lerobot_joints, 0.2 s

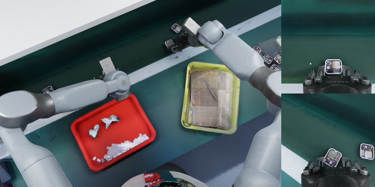R joints 19 57 -74 56 65 -29 -30, 681 -163 27, 31 39 -87, 78 -62 0, 47. L joints 152 61 -91 -93 -147 -12 -61, 570 141 27, 47 16 -87, 34 -94 1, 44. Camera 123 40 1197, 28 -3 -96, -11 -99 0
{"right_j1.pos": 18.7, "right_j2.pos": 56.6, "right_j3.pos": -74.4, "right_j4.pos": 55.5, "right_j5.pos": 64.6, "right_j6.pos": -28.7, "right_j7.pos": -30.3, "right_grip.pos": 45, "left_j1.pos": 152.1, "left_j2.pos": 60.8, "left_j3.pos": -90.9, "left_j4.pos": -93.0, "left_j5.pos": -146.9, "left_j6.pos": -12.4, "left_j7.pos": -61.3, "left_grip.pos": 42}

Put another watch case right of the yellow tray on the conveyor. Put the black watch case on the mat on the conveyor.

{"right_j1.pos": 17.7, "right_j2.pos": 57.4, "right_j3.pos": -74.4, "right_j4.pos": 54.1, "right_j5.pos": 64.7, "right_j6.pos": -28.1, "right_j7.pos": -29.8, "right_grip.pos": 58, "left_j1.pos": 153.0, "left_j2.pos": 61.5, "left_j3.pos": -90.6, "left_j4.pos": -91.7, "left_j5.pos": -146.5, "left_j6.pos": -12.6, "left_j7.pos": -60.8, "left_grip.pos": 55}
